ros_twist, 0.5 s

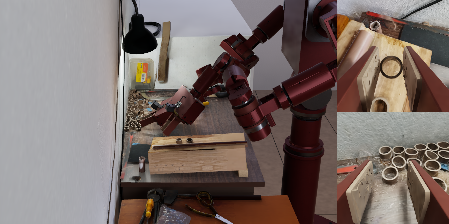R 571 -75 41, 87 -14 -48, -16 -99 0, 29. L 490 167 121, 62 18 -77, 27 -96 -1, 19. Camera 477 1779 890, 0 -92 -40, -100 0 0

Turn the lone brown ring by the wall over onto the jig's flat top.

right_twist: {linear: {x: 0.026, y: -0.003, z: -0.041}, angular: {x: 0.00, y: 0.00, z: 0.00}}
right_gripper: {position: 0.027}
left_twist: {linear: {x: -0.003, y: 0.000, z: -0.046}, angular: {x: 0.00, y: 0.00, z: -0.02}}
left_gripper: {position: 0.006}
